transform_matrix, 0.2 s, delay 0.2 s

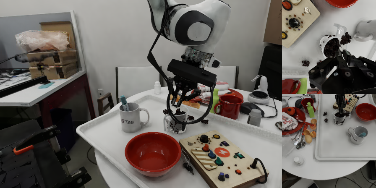R 604 -29 115, -15 30 -94, -37 87 33, 9. Camera 155 -369 396, 59 71 -39, 75 -66 -7
matrix: -0.916 -0.371 -0.150 0.604 -0.400 0.867 0.297 -0.029 0.020 0.332 -0.943 0.115; gripper: 0.009

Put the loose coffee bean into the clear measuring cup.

matrix: -0.916 -0.373 -0.147 0.606 -0.401 0.863 0.306 -0.028 0.012 0.339 -0.941 0.115; gripper: 0.000
